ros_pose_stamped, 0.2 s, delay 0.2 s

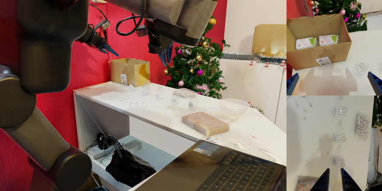R 382 -180 201, 44 15 -89, 90 2 44, 17. L 441 214 184, 81 -13 -58, -16 -99 0, 101. Camera -386 -770 383, 70 65 -31, 68 -73 0
right_pose: {position: {x: 0.3821, y: -0.1798, z: 0.2010}, orientation: {x: 0.669, y: 0.704, z: 0.209, w: 0.111}}
right_gripper: {position: 0.0168}
left_pose: {position: {x: 0.4405, y: 0.2139, z: 0.1842}, orientation: {x: 0.886, y: -0.069, z: 0.458, w: 0.036}}
left_gripper: {position: 0.1010}

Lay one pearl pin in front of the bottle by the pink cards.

right_pose: {position: {x: 0.3928, y: -0.1121, z: 0.2076}, orientation: {x: 0.405, y: 0.905, z: 0.088, w: 0.100}}
right_gripper: {position: 0.0153}
